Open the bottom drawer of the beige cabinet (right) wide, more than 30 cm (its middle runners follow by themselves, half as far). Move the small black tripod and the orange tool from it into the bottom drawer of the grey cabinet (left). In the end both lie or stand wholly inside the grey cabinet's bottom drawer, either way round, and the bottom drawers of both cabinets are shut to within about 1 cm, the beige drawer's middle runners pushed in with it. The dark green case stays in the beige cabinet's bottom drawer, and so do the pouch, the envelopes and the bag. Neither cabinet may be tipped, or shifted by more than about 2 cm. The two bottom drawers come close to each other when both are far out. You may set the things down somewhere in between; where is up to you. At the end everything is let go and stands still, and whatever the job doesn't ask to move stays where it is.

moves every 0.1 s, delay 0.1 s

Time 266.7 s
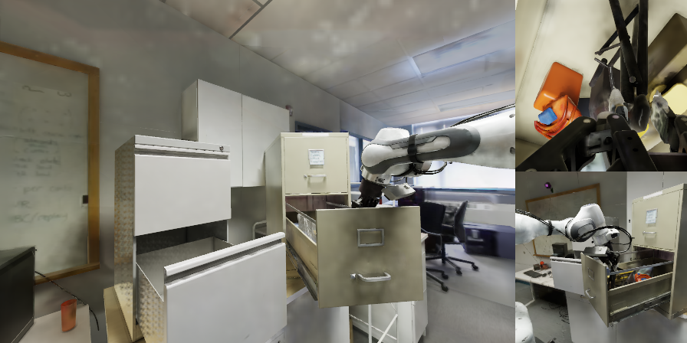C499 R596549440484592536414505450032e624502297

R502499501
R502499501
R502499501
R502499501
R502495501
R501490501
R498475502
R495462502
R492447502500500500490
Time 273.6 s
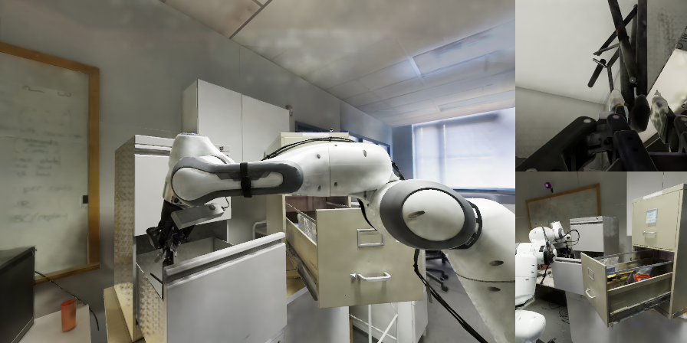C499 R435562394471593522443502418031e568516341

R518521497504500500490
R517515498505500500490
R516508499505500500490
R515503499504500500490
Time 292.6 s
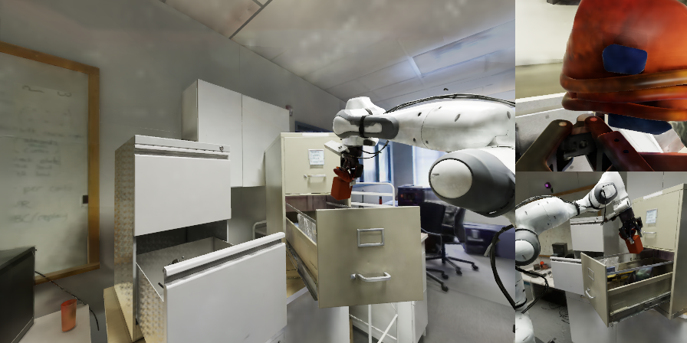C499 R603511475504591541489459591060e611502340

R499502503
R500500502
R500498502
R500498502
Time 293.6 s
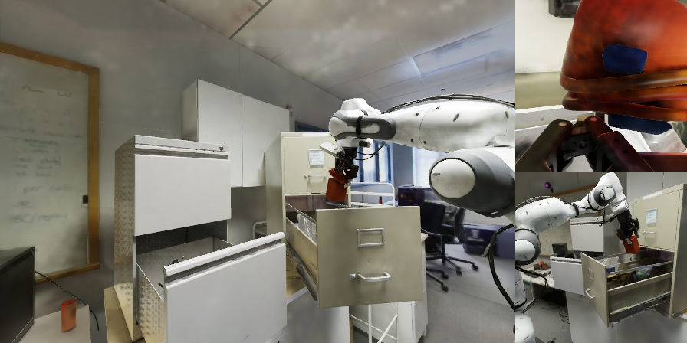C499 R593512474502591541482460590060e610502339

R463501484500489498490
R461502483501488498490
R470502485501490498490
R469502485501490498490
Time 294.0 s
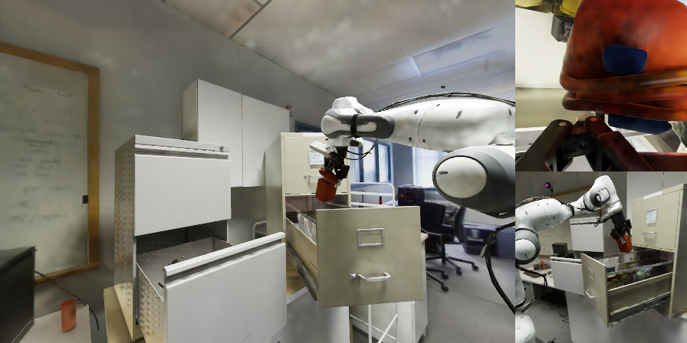C499 R581512470498591542471459587060e609501337

R467502484500489498490
R462503484500488498490
R469503486500490498490
R468503487500490498490
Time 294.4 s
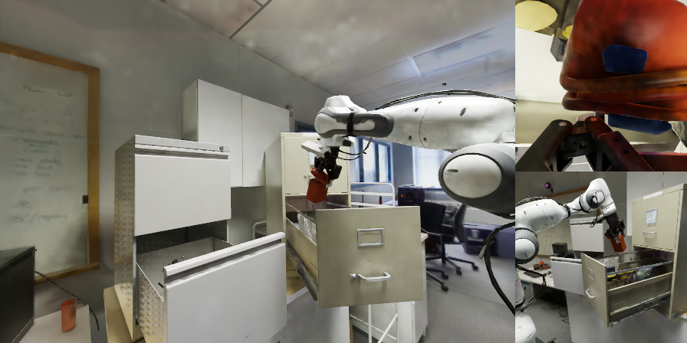C499 R569512466495591542461460583060e608501335

R467502486501489498490
R463502485501488498490
R470501487501490498490
R468502487500490498490
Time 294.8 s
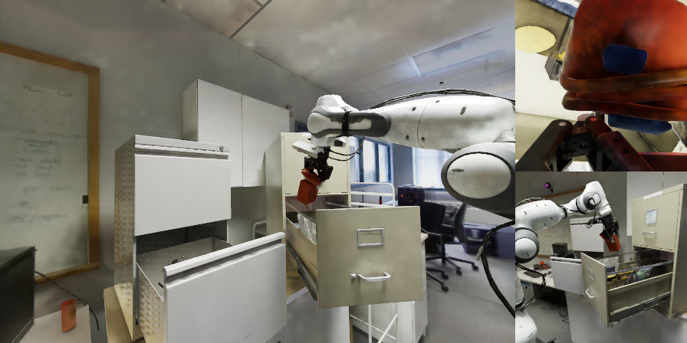C499 R557512463491591542451460578060e607501334

R467502487500489498490
R462503487500488498490
R469503490500490498490
R466505492500489498490
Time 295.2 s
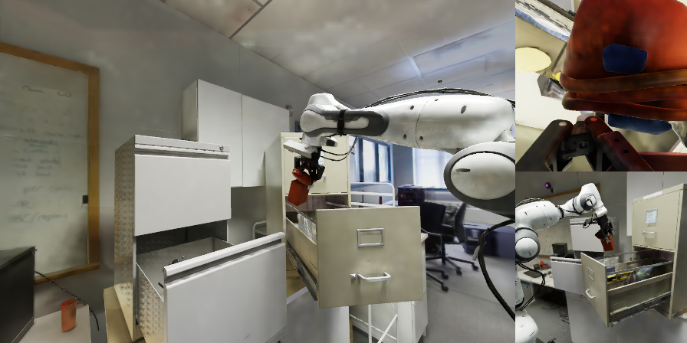C499 R546512458489591541442460571060e605501334

R464507493500489498490
R459509493500487497490
R466508496499490498490
R465509496499489498490
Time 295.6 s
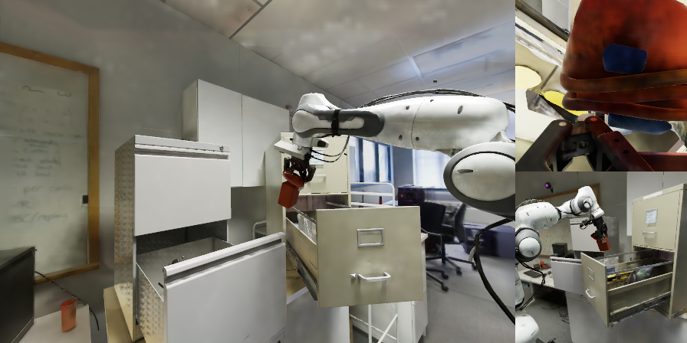C499 R535514454486591539433462564060e603501334

R463509497499488497490
R459509497499487497490
R465506499499489498490
R463508500499489498490
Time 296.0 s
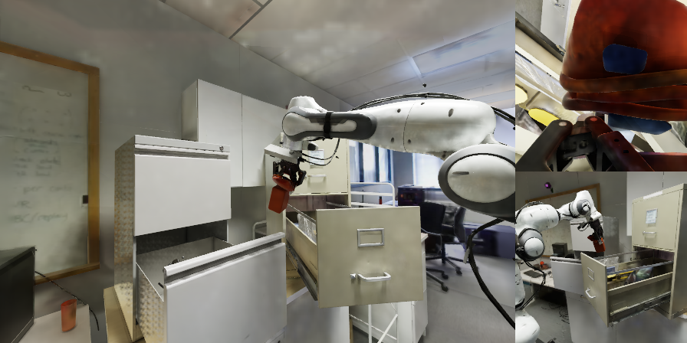C499 R524518451484592537425465556060e600502336

R462509500499488497490
R458512500499487496490
R465510501499489497490
R464511501499489497490
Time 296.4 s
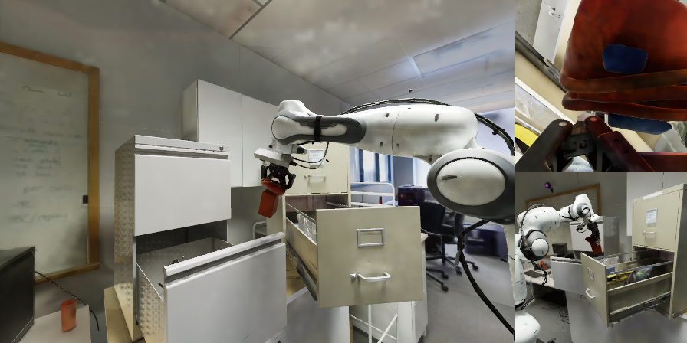C499 R513522448482592534418467546060e596503339

R464512502499488496490
R460514501499487495490
R467511502499489496490
R466513501499489495490
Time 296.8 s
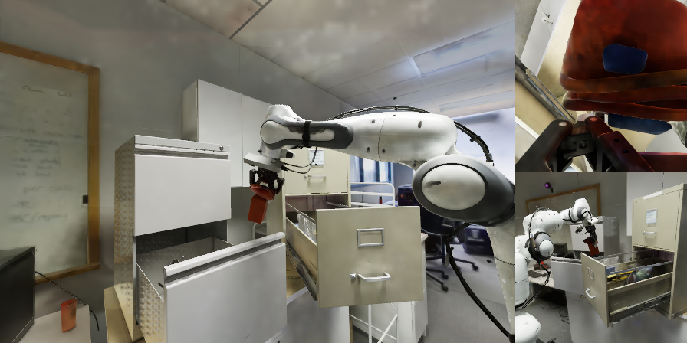C499 R501526447481593532411470535060e591506343

R465514500499488495490
R462515499498487494490
R470513499498490495490
R470516499497490494490
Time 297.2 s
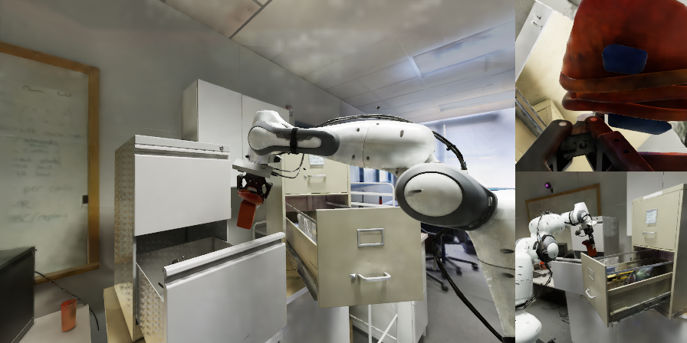C499 R489531445480593530407473524060e585509348

R470519498497489494490
R468522497497487493490
R474518498497490494490
R478525499497491494490
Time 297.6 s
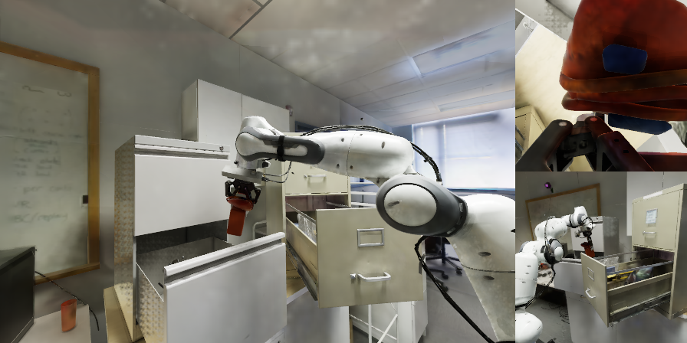C499 R479537443481595526404477513060e578515352

R481531499496492494490
R483537498496492493490
R488530498496494493490
R494534498496496493490
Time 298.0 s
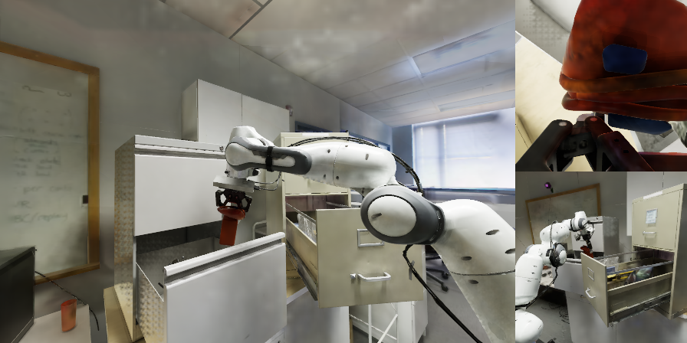C499 R472547442483596523402481505060e572520355

R498537498496497493490
R502542497495497493490
R504547497495497493490
R505551497495498493490
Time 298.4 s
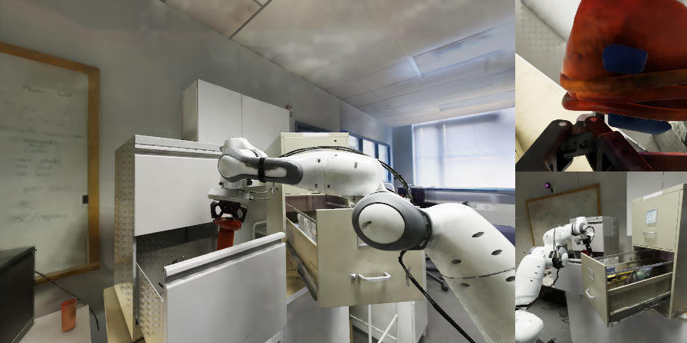C499 R470558441487597519401486503060e569523357

R506551497496498494490
R507551497496498494490
R508551497496499494490
R510549497496499494490
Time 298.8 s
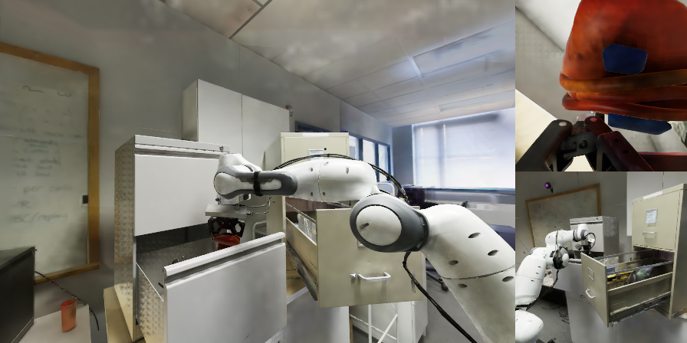C499 R469573440491599515400491502060e569524358

R510550498496499494490
R511550498495499493490
R511548499496499494490
R510543500497499495490
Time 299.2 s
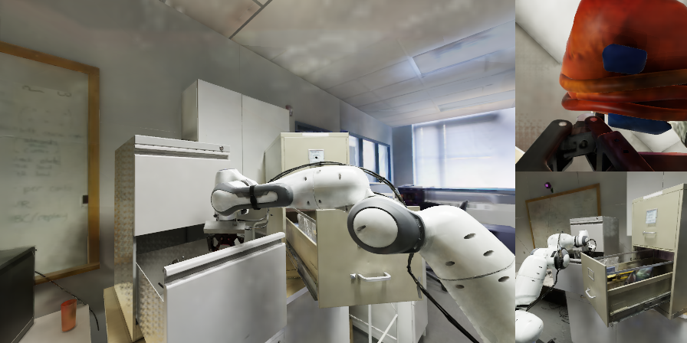C499 R469587439496599511400496501060e568525359

R510537501498499496490
R511530501498500496490
R512520501498500496490
R511516501499500497490
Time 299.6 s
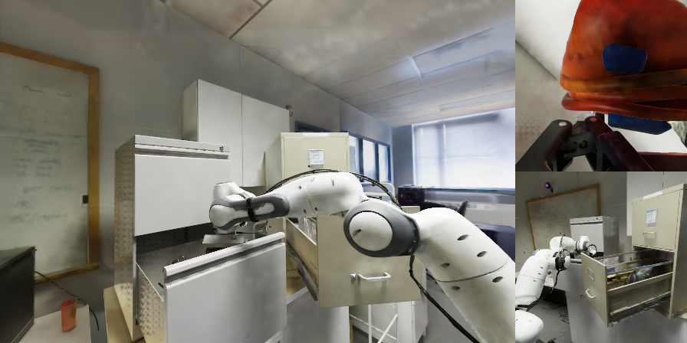C499 R469598439498600509400498500060e567527360

R511513502
R511513501
R512513501
R512512501499500497490
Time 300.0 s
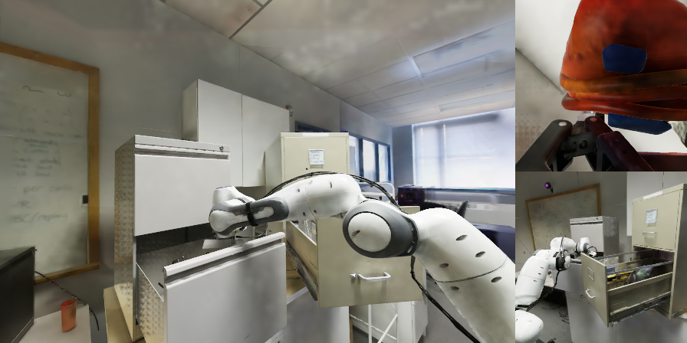C499 R468601439497600509400497499060e567527360

R512512501499501497490
R512512501499501497490
R511510502
R511507502
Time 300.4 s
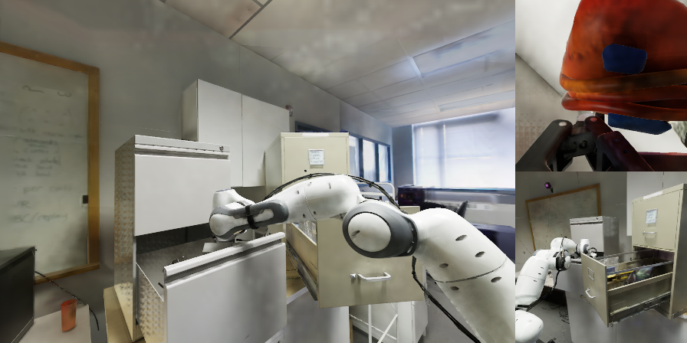C499 R469603439498600509400498499060e567527360

R511507502
R511507502
R511507502
R511507502
R510507501
R509506499
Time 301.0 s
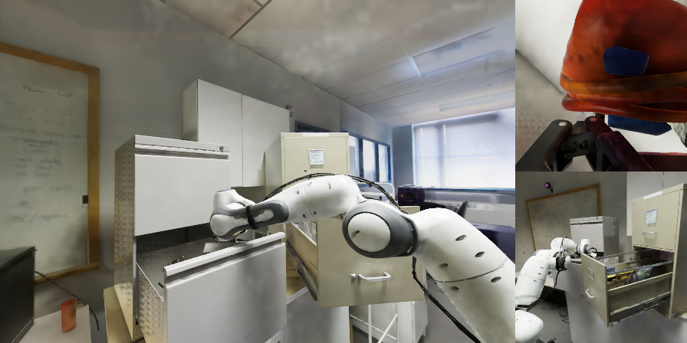C499 R470603440498600509400498500059e567527361

R506505497
R506505496
R506505496
R503503498499500499526
R501500499500500500526
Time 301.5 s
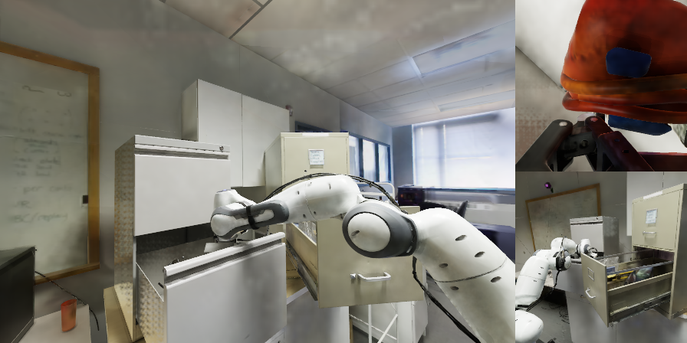C499 R470603440498600509400498500059e567527361

R501500499500500500526
R500498499500500501518
R497488499500500501508
R495478499
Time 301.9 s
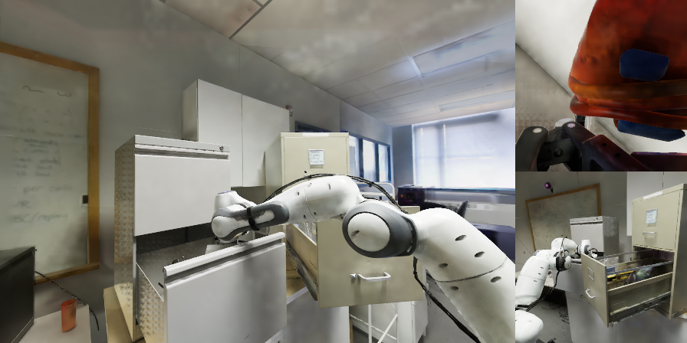C499 R472605440500600509400500501084e567527361

R495460498
R494443498
R493429498500499502500
R491423497501498503500
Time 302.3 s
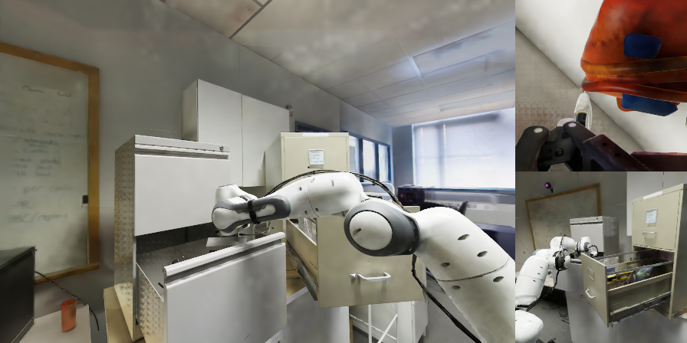C499 R473594441500600510400500502084e568526360

R490416494502495506500
R490412492502493508500
R491406488503490511500
R492402485503488513500
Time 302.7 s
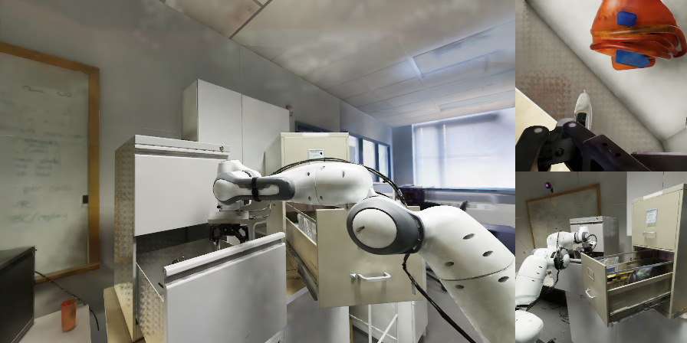C499 R473569441495599514400495497084e569523358

R502410471504484514500
R503437472502486511500
R514444461503484510500
R524461450505482509500
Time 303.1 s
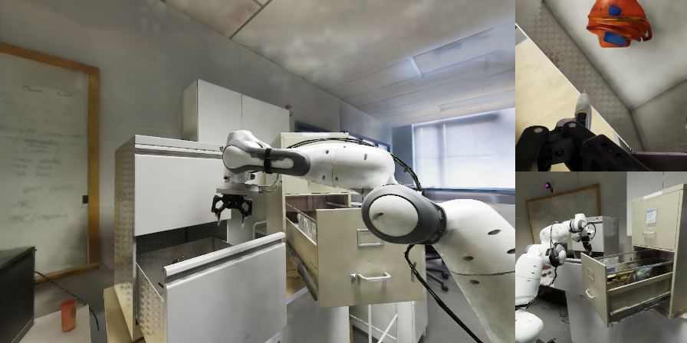C499 R475546435484597518402486484084e577516351

R523477453505485507500
R537485440506484506500
R546492429508481506500
R555493420509479506500
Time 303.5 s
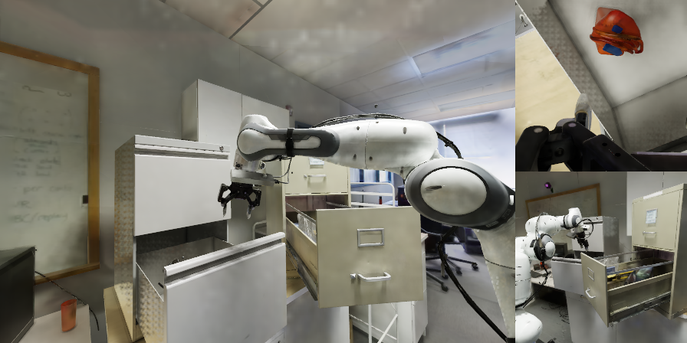C499 R483537423475594521407483467084e592505336

R565499412510478505500
R571511408509478504500
R569533413510478502500
R565548419512477502500
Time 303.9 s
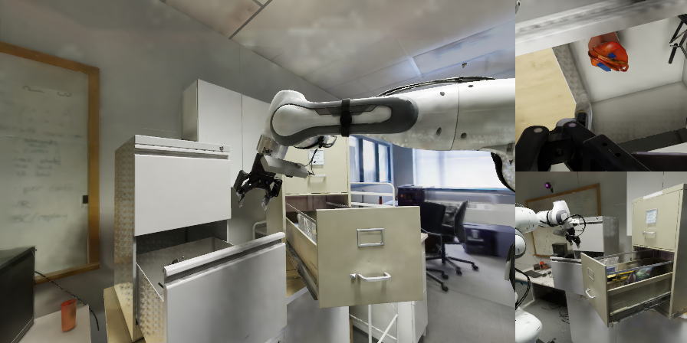C499 R500529399466590526417484446084e614500312

R542572445513481502500
R521587468514485502500
R501589490513489503500
R489585503513492502500
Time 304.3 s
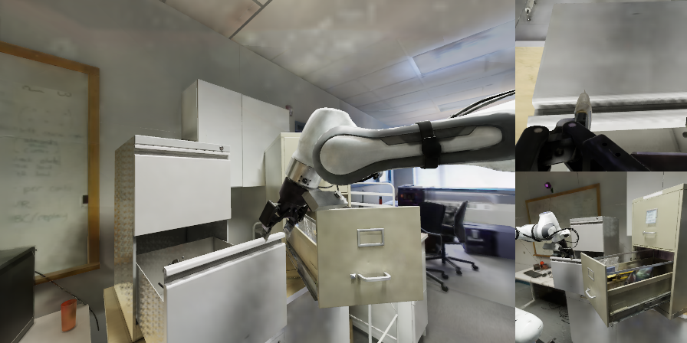C499 R512554387464588531427493433084e630504295

R479563514511494502500
R472542521509495502500
R469516525507496502500
R466499528505497502500
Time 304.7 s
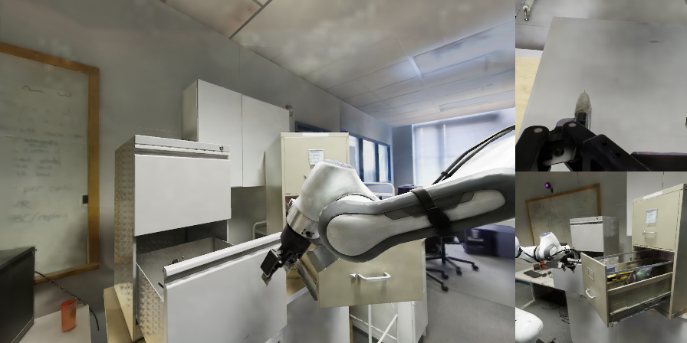C499 R510575390463586536429499429084e629504295

R465489528503498503500
R463483527502498503500
R461481528502498503500
R459481529502498503500
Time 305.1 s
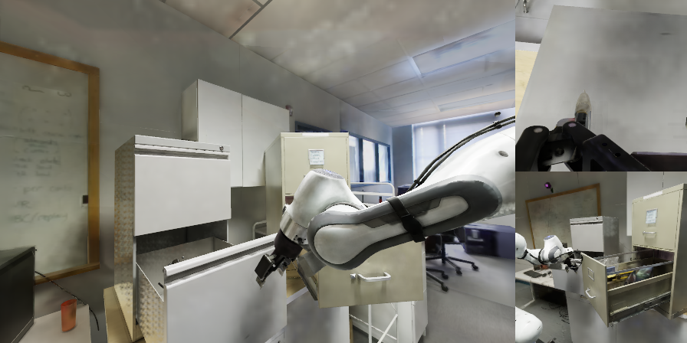C499 R506576396463586536429500429084e624502300

R454483534502498503500
R450484538502498502500
R441483549502498503500
R433483557502498503500
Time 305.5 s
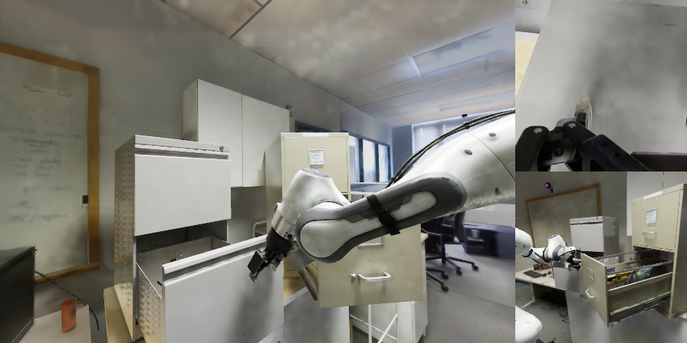C499 R501576401464586536430501429084e617500306

R426483565502499504500
R422483569502499505500
R420482572502499505500
R419482573501499506500
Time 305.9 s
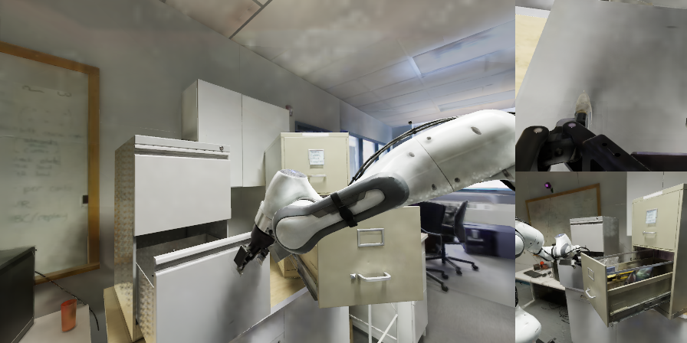C499 R489577415465586537430502428084e606500320

R419482573501499506500
R420482572501500505500
R423482569501500505500
R426483566501500505500
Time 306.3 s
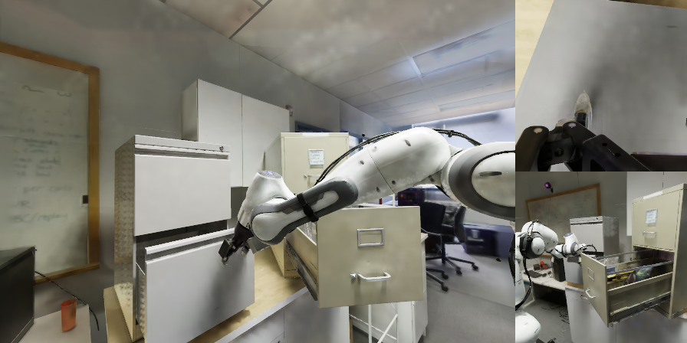C499 R474577430465586537430502428084e594503336

R433483558501500505500
R440483550501500505500
R446483543501500505500
R451483539501500505500
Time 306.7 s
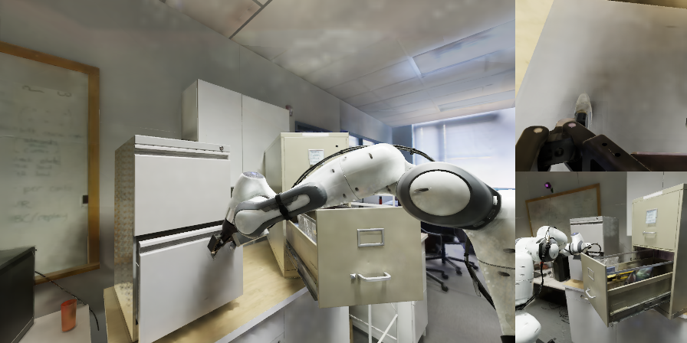C499 R463577442464586536431502428084e584510348

R454483536501500505500
R455483534502500505500
R459484530502499505500
R463484527502499505500
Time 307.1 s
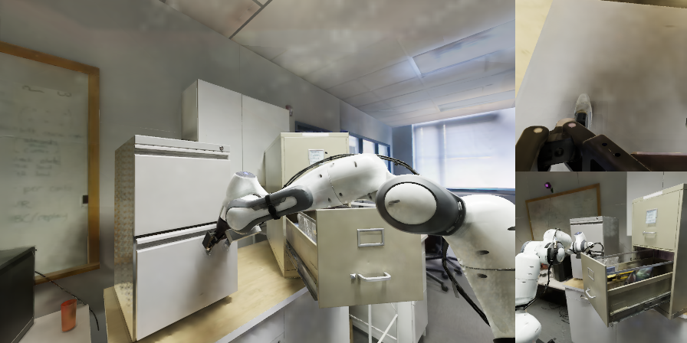C499 R458576448464586536430501429084e579515354

R466484523502499504500
R468484521503499504500
R469484520503499504500
R469484519503499504500
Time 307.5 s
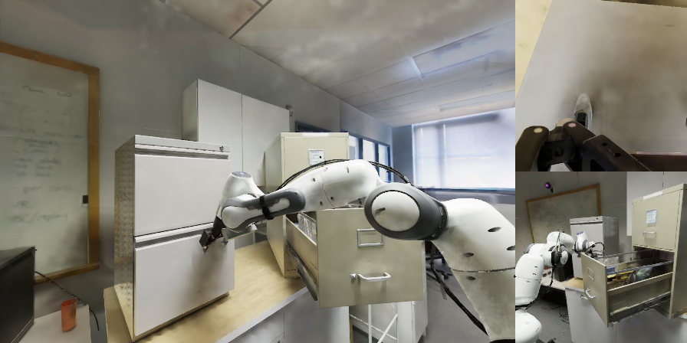C499 R454576452464586536430500429084e575519357

R470484519503498504500
R470484519503498504500
R470485519503498505500
R471485518503498505500
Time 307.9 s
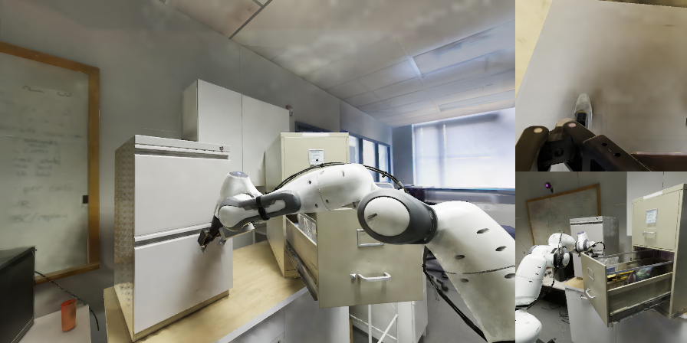C499 R452576454465587536429500429084e573521359

R472485517503498504500
R473485516503498504500
R473485516504498505500
R473485516504498506500
